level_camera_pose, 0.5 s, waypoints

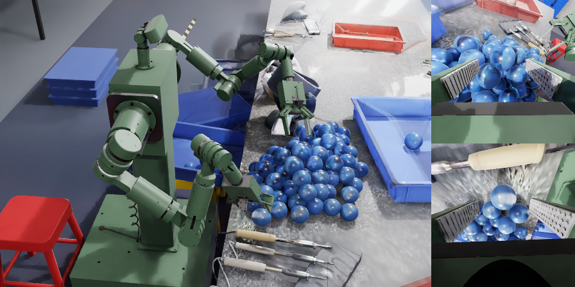R 137 1055 1157, 34 86 37, -92 22 34, 85. L 310 962 1458, 11 64 -76, -91 -24 -33, 84. Camera 1141, 0 56 83, 100 0 0
R534764539534586537408522534085 L577740614511564424409476467084

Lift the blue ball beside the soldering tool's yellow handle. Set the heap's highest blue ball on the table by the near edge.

R539778544534586537408522534085 L579751602511564424409476467085
